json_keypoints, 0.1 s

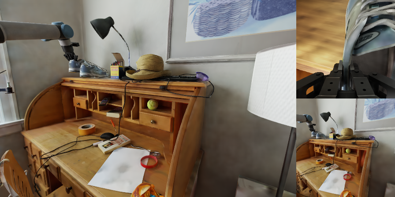R 691 348 537, 40 24 -89, 26 -96 -14, 6. Camera 124 -753 444, 83 52 -18, 53 -85 1
{"arm": {"points": [642.8, 319.2, 642.9, 687.4, 360.0, 538.4, 694.2, 335.1, 534.9]}}

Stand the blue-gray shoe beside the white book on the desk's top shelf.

{"arm": {"points": [644.8, 319.6, 640.1, 689.6, 357.7, 535.0, 694.9, 338.2, 532.2]}}
